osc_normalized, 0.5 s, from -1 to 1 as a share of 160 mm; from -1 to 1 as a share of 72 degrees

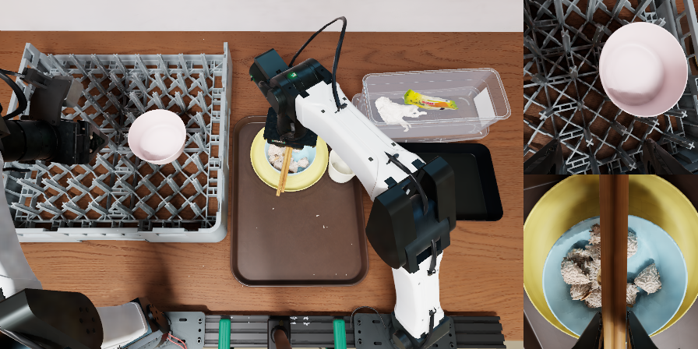R 382 -25 103, 10 -4 -99, -19 -98 2, 13. L 324 337 237, 43 -28 -86, -23 -95 20, 50. Camera 63 33 793, 33 0 -94, 1 -100 0

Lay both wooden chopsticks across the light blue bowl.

[-0.014, -0.008, -0.155, -0.003, 0.007, 0.001, 1.00, 0.000, 0.000, 0.000, 0.000, 0.000, 0.000, -0.08]
